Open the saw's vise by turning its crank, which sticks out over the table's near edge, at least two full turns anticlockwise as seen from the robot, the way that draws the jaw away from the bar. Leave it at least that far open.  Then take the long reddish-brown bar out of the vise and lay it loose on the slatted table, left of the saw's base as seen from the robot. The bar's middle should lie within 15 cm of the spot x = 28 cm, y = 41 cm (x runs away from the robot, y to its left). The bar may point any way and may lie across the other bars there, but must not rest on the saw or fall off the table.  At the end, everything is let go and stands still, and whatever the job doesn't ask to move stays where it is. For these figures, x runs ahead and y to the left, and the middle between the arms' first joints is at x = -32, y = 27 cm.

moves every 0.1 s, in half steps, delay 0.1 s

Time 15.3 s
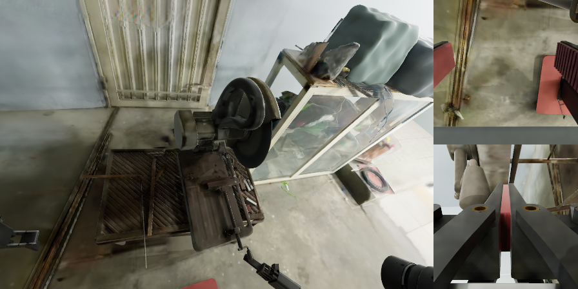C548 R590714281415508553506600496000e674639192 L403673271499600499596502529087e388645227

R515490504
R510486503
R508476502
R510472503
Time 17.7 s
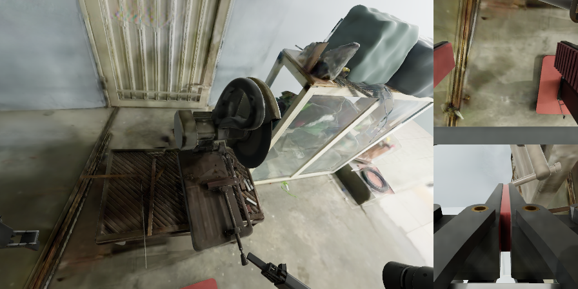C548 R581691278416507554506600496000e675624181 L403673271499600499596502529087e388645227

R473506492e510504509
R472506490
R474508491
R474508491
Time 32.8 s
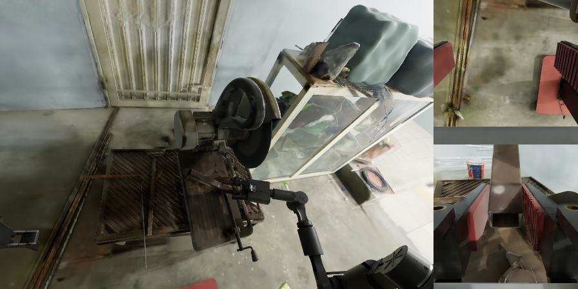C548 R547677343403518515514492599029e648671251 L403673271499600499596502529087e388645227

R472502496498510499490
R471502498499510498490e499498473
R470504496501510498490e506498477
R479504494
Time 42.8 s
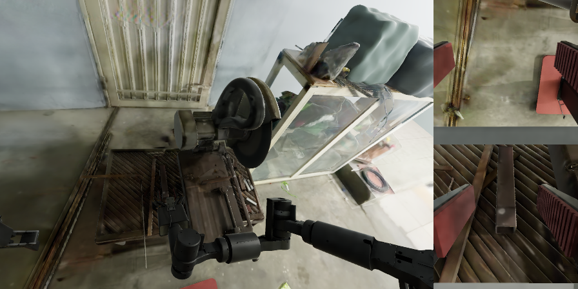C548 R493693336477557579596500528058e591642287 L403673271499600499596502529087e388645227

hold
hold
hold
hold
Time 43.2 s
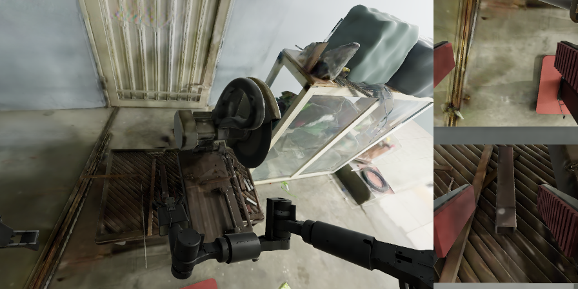C548 R493693336477557579596500528058e591642287 L403673271499600499596502529087e388645227

hold
hold
hold
hold
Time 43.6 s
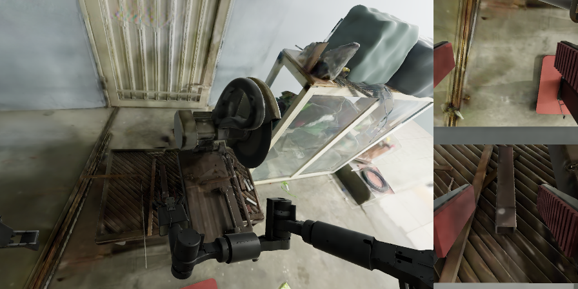C548 R493693336477557579596500528058e591642287 L403673271499600499596502529087e388645227

done
